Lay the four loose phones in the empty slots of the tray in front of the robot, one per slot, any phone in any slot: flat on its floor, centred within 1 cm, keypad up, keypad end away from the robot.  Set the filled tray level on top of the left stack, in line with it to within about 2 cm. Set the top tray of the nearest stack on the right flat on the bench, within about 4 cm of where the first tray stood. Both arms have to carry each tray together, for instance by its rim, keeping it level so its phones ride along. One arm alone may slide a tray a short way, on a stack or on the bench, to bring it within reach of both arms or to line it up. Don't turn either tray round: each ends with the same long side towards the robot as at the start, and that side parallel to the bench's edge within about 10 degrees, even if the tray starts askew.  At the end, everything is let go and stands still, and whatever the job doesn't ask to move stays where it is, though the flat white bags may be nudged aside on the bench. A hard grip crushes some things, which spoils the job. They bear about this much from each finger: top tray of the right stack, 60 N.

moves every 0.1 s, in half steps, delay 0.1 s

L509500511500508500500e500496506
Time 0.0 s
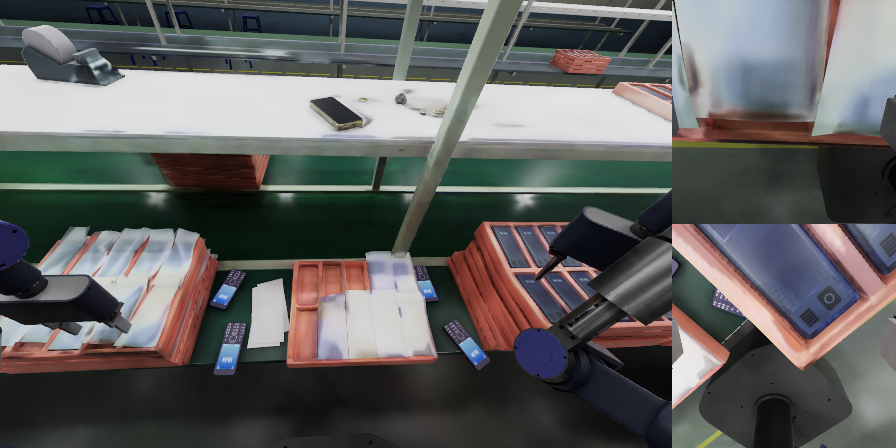C548 R624613310501600498577498437089e589604275 L384641293500600499600500507090e383626238

L536500542502528500500e497488522
R500504498 L570500576506552500500e495476542
L602502598508572500500e497464558
L622508603506584500500e496454568
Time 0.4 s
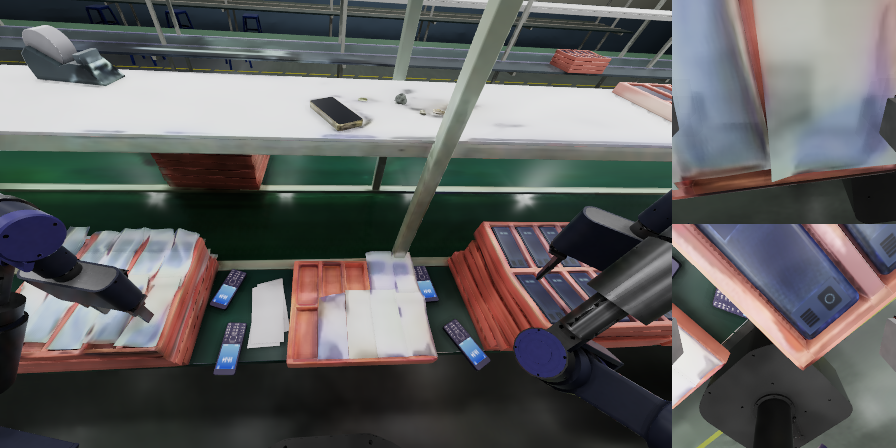C548 R624613310501600498577498437089e589604275 L395641305500600503598501479090e383623244

L631518594502588500500e498444574
L625526580500584500500e498440574
L610534567498578504500e498436570
L585536551496564504500e500440562
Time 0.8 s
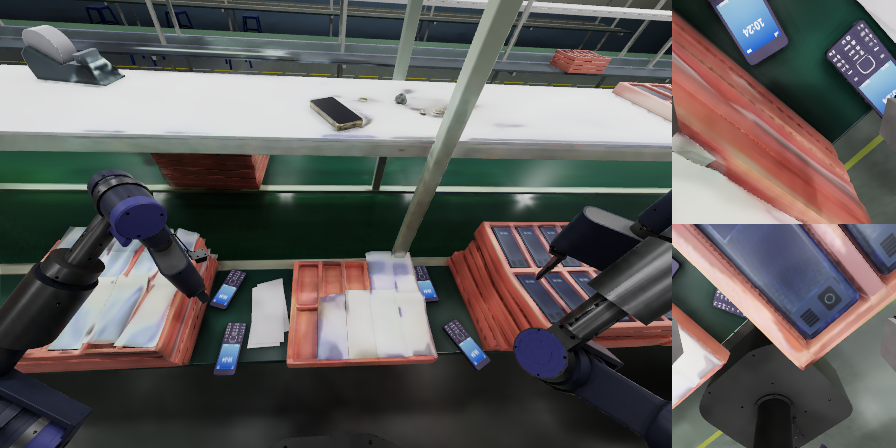C548 R624613310501600498577498437089e589604275 L423646324501600504564502424090e383612258

L558534540496550502500e499448550
L534530530496536502500e498458536
L515518517498520502500e499474522
L502506506498506500500e498490508
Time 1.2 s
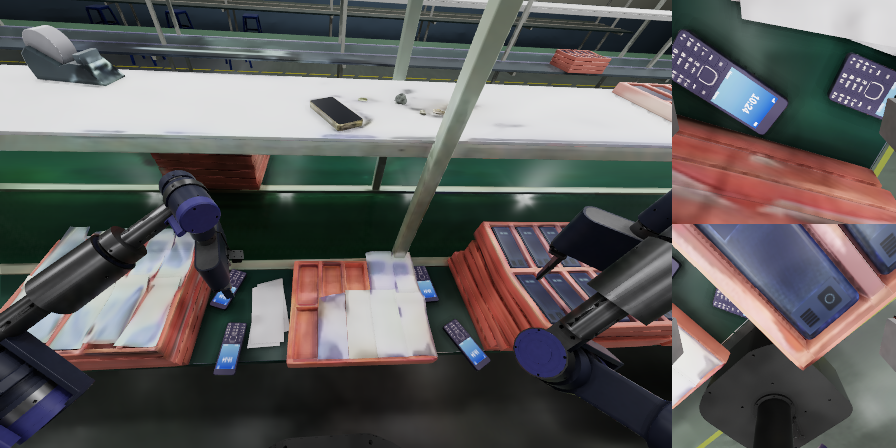C548 R624613310501600498577498437089e589604275 L435652332500600501535501406090e383602268

L498502502
hold
hold
L496502502
hold
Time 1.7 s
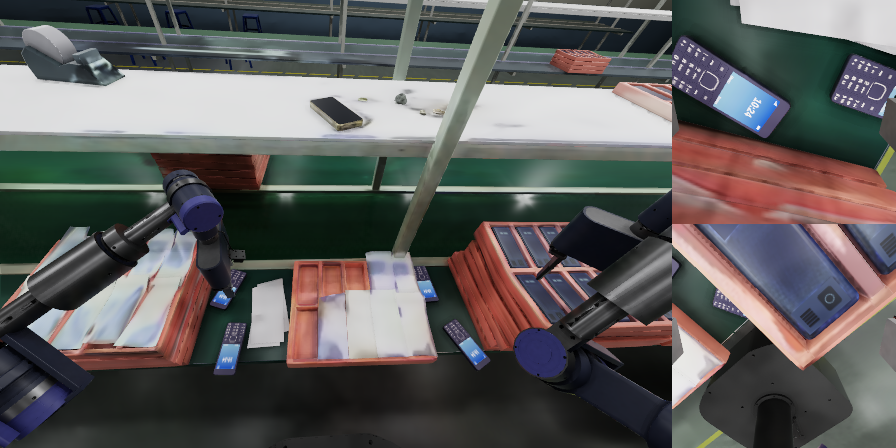C548 R624613310501600498577498437089e589604275 L436653332500600500533500406090e383601269

hold
hold
L494512506506508502500e486502495
L477542517518530507500e455502481
L461574518525554512500e422502467
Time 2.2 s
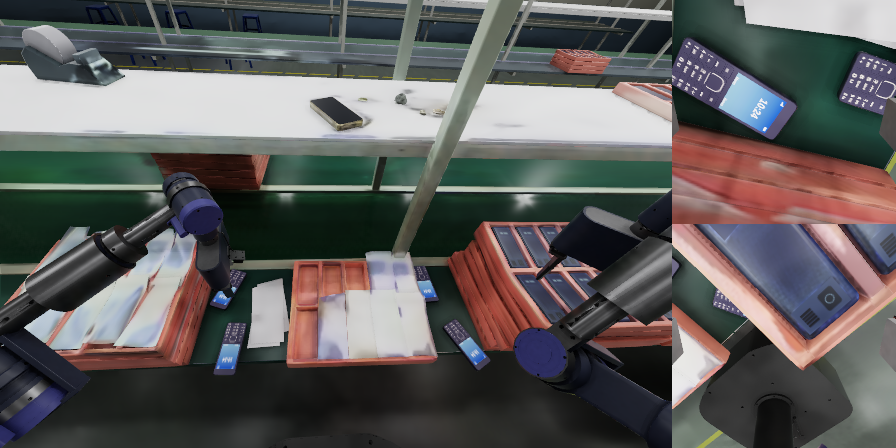C548 R624613310501600498577498437089e589604275 L434655334499600504527504404090e379601268

L456592503525568514500e408500458
L463590482519566511500e416498457
L473564478510544509500e442496470
L487528487502516504500e479496489
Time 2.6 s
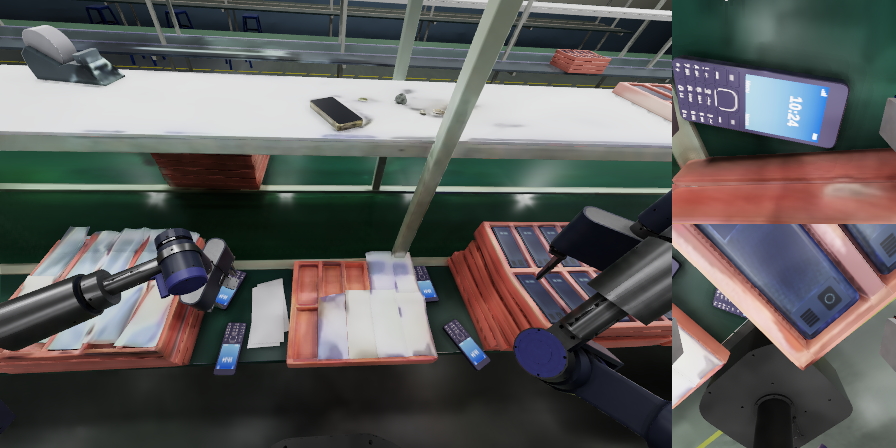C548 R624613310501600498577498437089e589604275 L428670334497598521483520403090e364601261

L496504498
hold
hold
hold
L498508498500500500480
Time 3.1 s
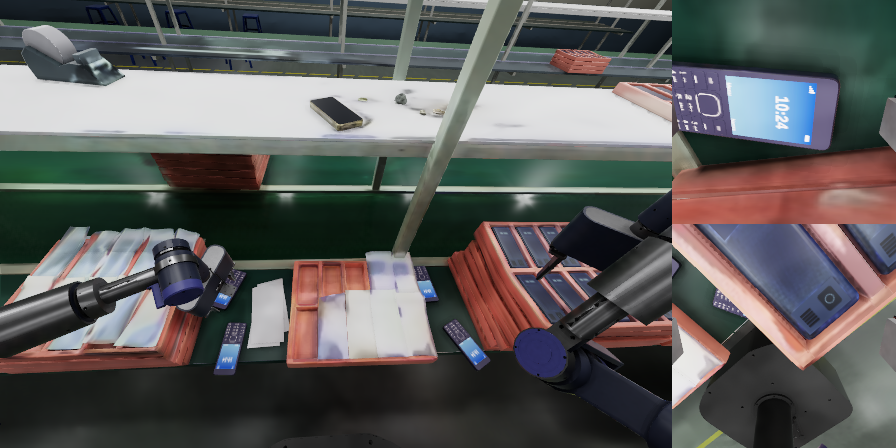C548 R624613310501600498577498437089e589604275 L426674332497598522476520405090e362600259

L498516496500498500480
L498516496500498500494
L498514496
L496514496
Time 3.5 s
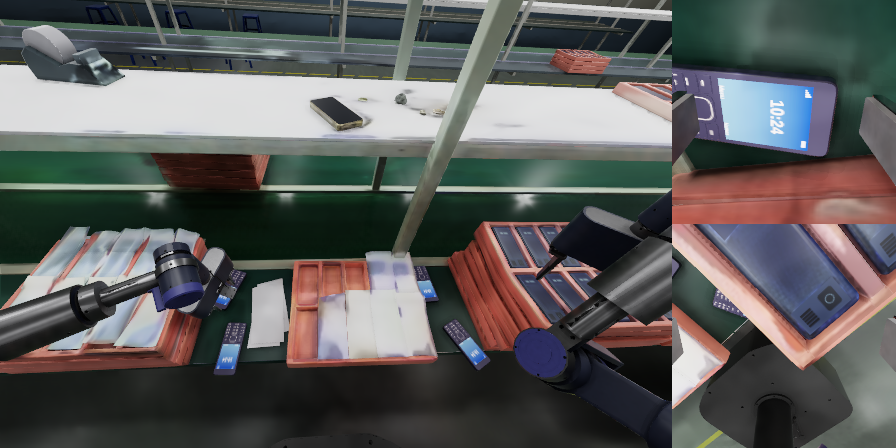C548 R624613310501600498577498437089e589604275 L426676332497597522476521405071e361601259

L496512496
L498512496
L498510498
L498510498
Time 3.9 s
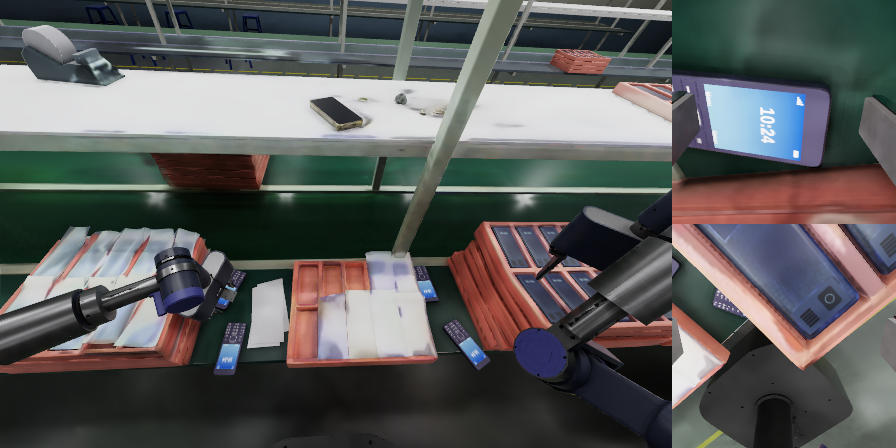C548 R624613310501600498577498437089e589604275 L426679331497598522476521405071e361602258

L498506498
L500506498
L502506500
L500506502
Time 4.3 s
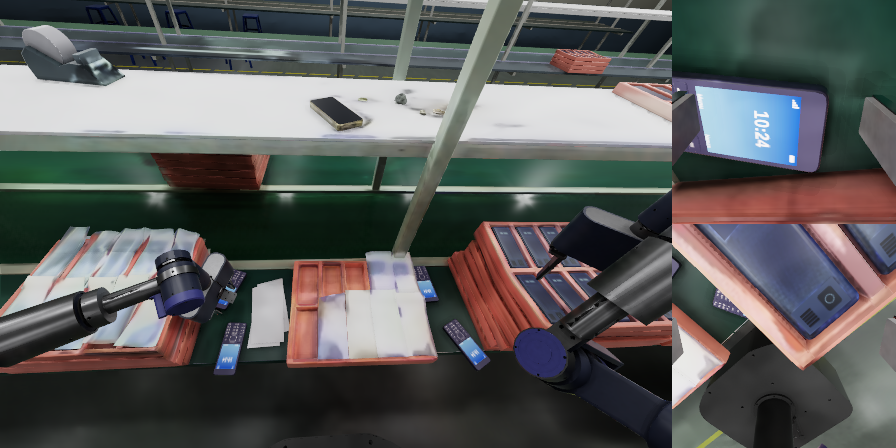C548 R624613310501600498577498437089e589604275 L426680331497598522476521405071e361602257

L500506502
L502506500
L502506500
L500504500
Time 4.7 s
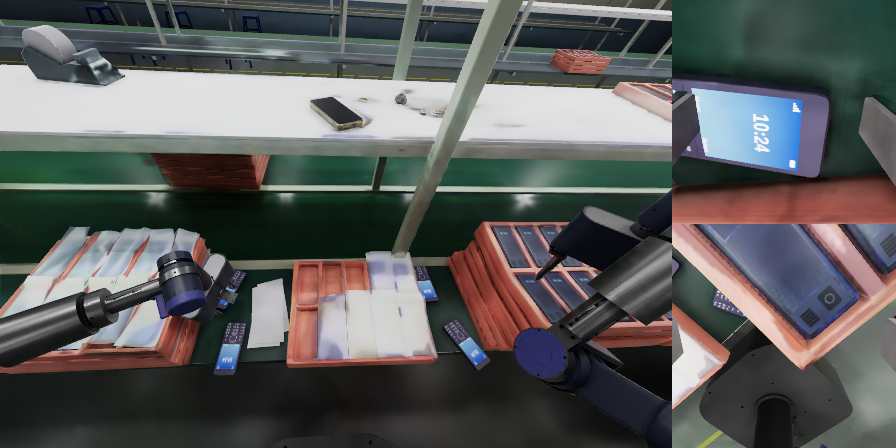C548 R624613310501600498577498437089e589604275 L426681331497597522477521405071e361603257

L500504502
L500506502
L500506500
L502504500
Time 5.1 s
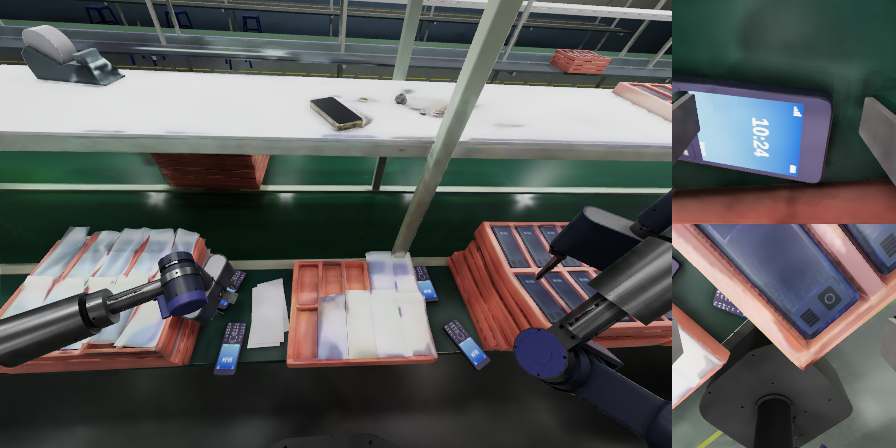C548 R624613310501600498577498437089e589604275 L426682331497597522477521405071e362603257

L502504500
L500504500
L500506500
L500504502
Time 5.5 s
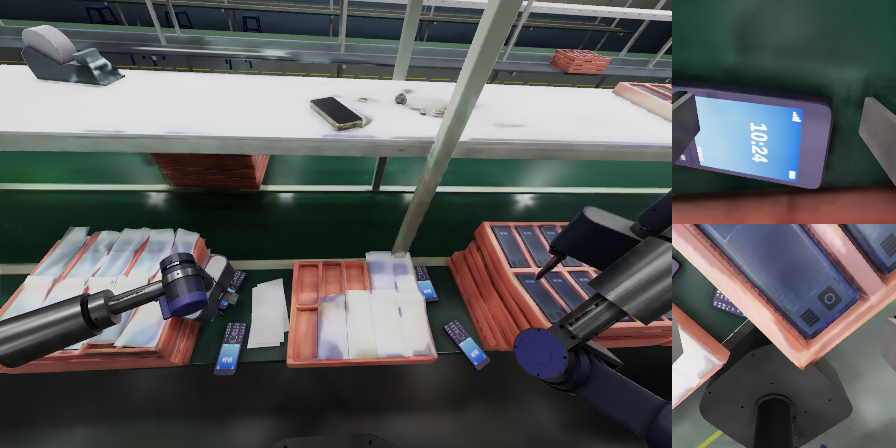C548 R624613310501600498577498437089e589604275 L426683331497597522477521405071e362603257

hold
hold
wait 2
L504498506
L505496516
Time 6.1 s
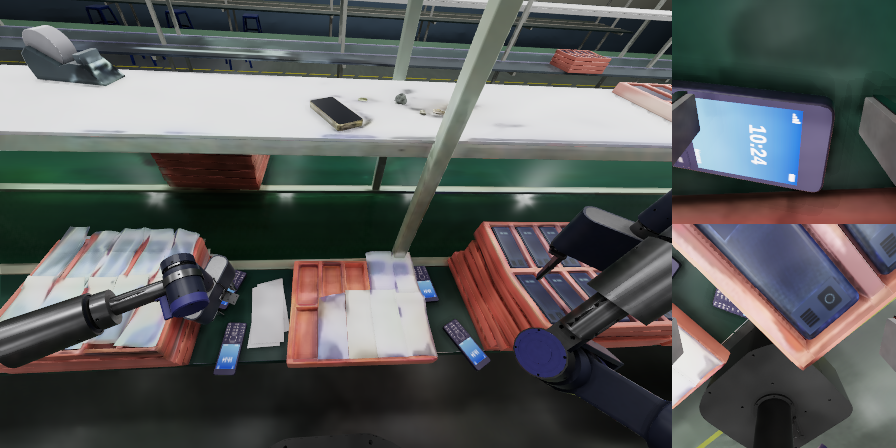C548 R624613310501600498577498437089e589604275 L426684332497598522477521405071e363603257

L509498517
L511500515
L511500513
L509498511
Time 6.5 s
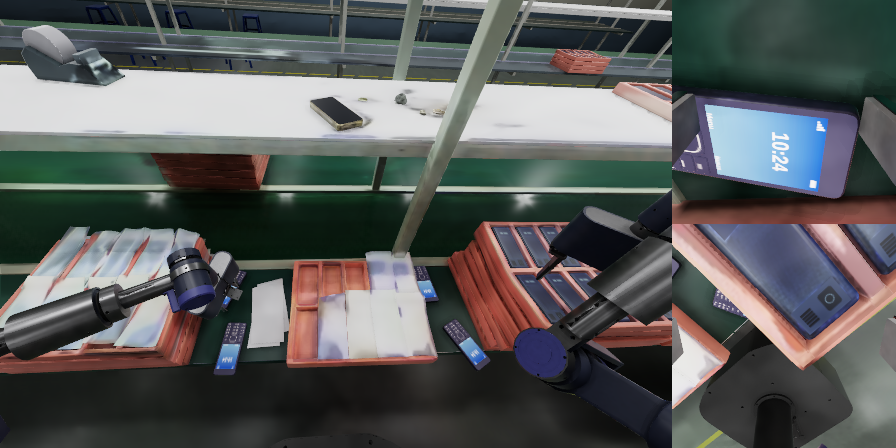C548 R624613310501600498577498437089e589604275 L427684334497597522477521405071e365603259

L507500510
L508500508
L508500508
L506500508
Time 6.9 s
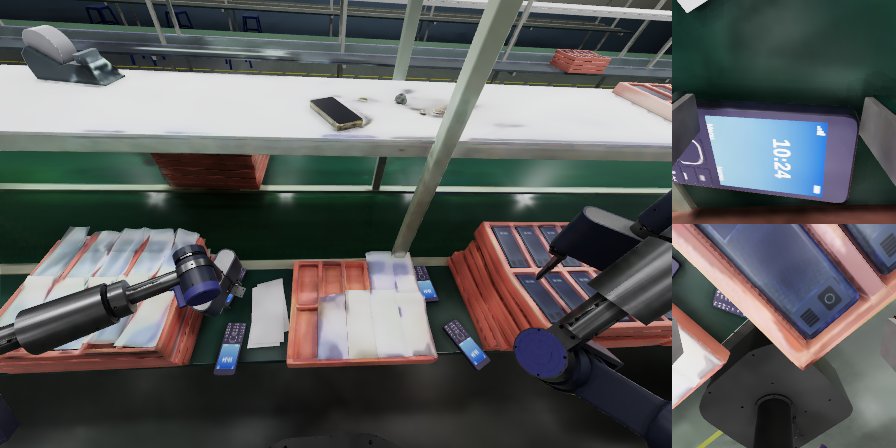C548 R624613310501600498577498437089e589604275 L429684337497598522477520405071e367603261

L506500506
L506500506
L504498506
L504498504
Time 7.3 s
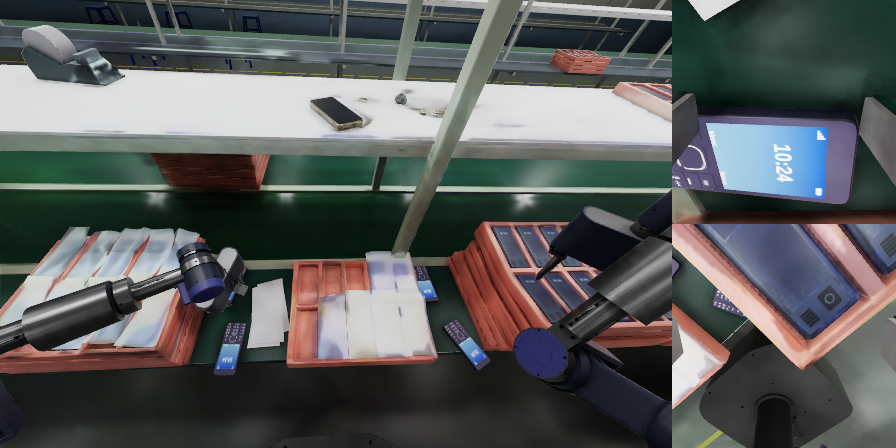C548 R624613310501600498577498437089e589604275 L430684338497598522477521405071e369602262

L504500504
L504500504
L504500504
L504500504
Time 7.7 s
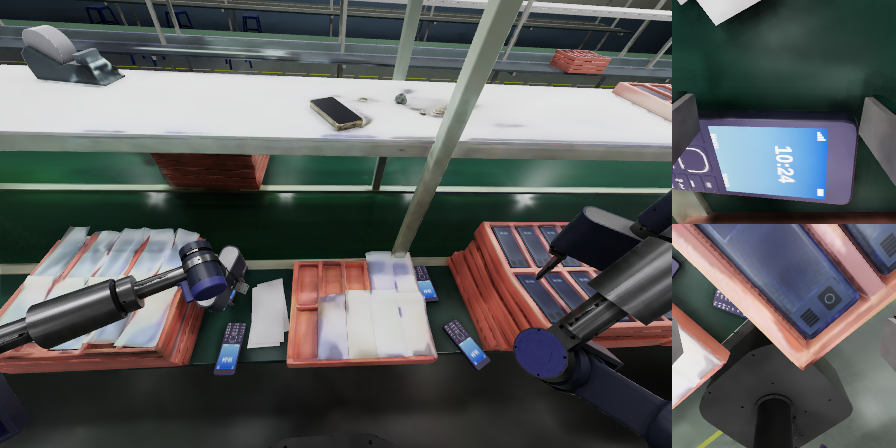C548 R624613310501600498577498437089e589604275 L431683339497597522477521405071e370602262

L502500502
L502500504
L504500504
L506500504
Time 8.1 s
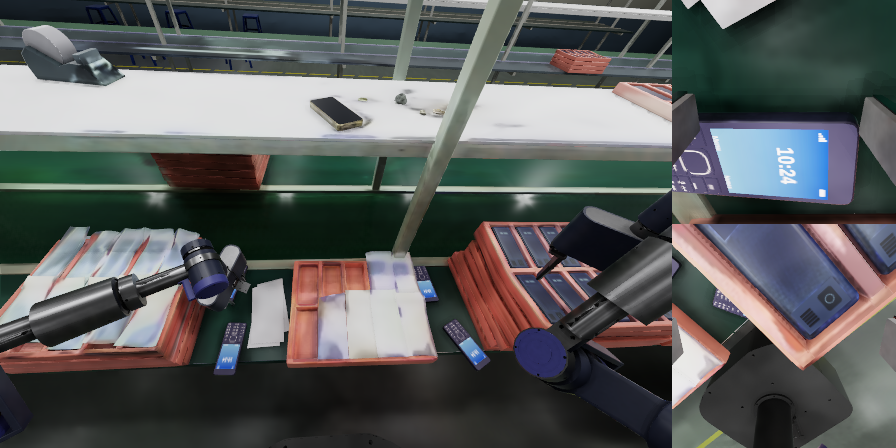C548 R624613310501600498577498437089e589604275 L432683340497598522477520405071e370602263

L504500504
L504500504
L502500504
hold
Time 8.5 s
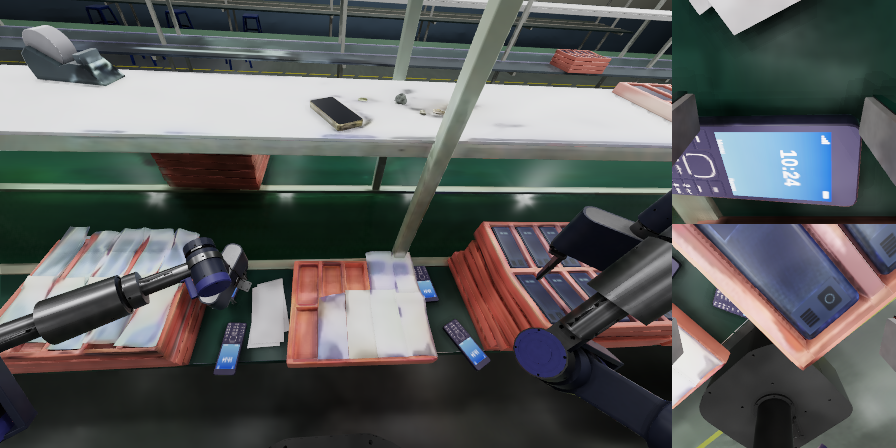C548 R624613310501600498577498437089e589604275 L433683341497598522476521405071e371602264

hold
hold
hold
L500488498500500500519
L500476498500500500519
